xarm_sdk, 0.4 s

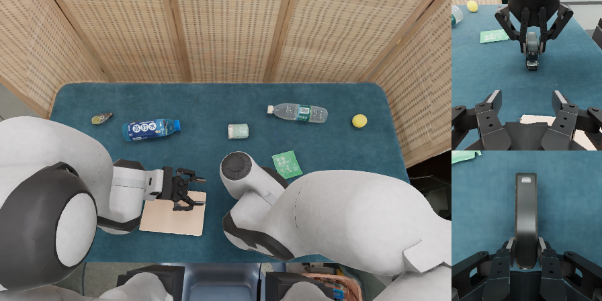R 324 -58 51, 0 -15 -99, -100 -6 1, 27. L 328 96 66, 6 -86 -51, -100 -5 -2, 64. Camera 157 8 879, 37 2 -93, 6 -100 0
right.set_servo_cartesian([324.0, -58.2, 50.9, 179.3, -8.9, -86.2])
right.set_gripper_position(265)
left.set_servo_cartesian([327.7, 95.7, 65.9, -178.1, -59.5, -88.6])
left.set_gripper_position(640)

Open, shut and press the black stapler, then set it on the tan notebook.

right.set_servo_cartesian([329.5, -57.0, 53.0, 179.8, -9.0, -86.2])
right.set_gripper_position(0)
left.set_servo_cartesian([321.8, 95.6, 86.2, -180.3, -61.1, -86.6])
left.set_gripper_position(642)
